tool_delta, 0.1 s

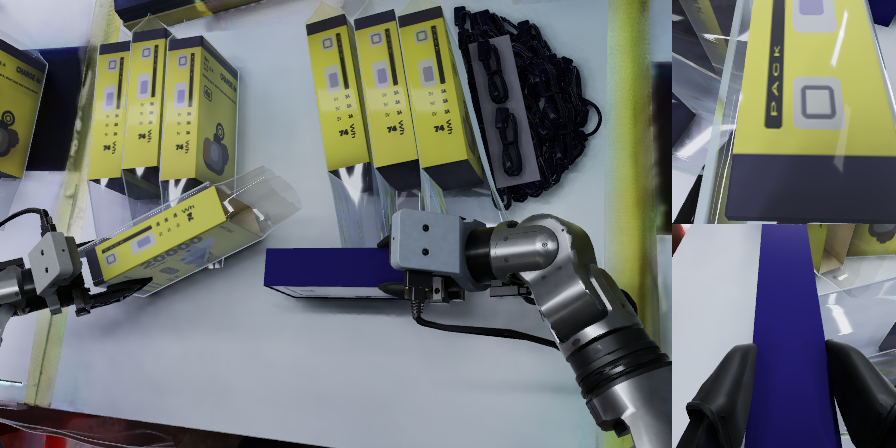R -121 619 96, -90 45 2, 4 4 100, 38. L -430 662 119, 77 56 31, 38 -1 -92, 43. Camera 717, -26 94 22, 96 27 0

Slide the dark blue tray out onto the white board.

R501506499497500500494 L500502501498500501494
